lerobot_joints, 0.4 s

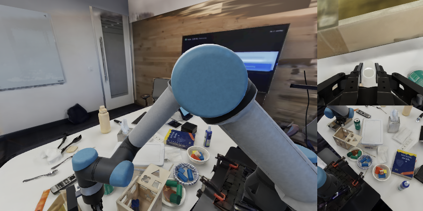R joints -151 -43 96 -143 -90 -48, 497 431 85, 0 -1 -100, 98 -21 0, 22. Camera 100 526 684, 61 -71 -36, -75 -66 1
{"j1.pos": -150.8, "j2.pos": -42.8, "j3.pos": 96.0, "j4.pos": -142.8, "j5.pos": -90.1, "j6.pos": -48.4, "grip.pos": 26}

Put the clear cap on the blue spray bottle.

{"j1.pos": -150.7, "j2.pos": -46.8, "j3.pos": 96.1, "j4.pos": -139.2, "j5.pos": -90.2, "j6.pos": -48.4, "grip.pos": 0}
